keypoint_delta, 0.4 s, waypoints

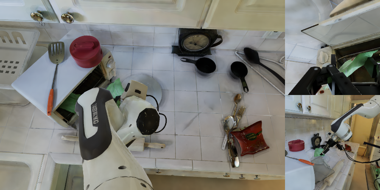R -114 738 322, -37 77 53, -86 -7 -50, 52. Camera 887, 0 91 41, 100 1 0

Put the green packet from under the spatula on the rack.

R427549555432461512466462497
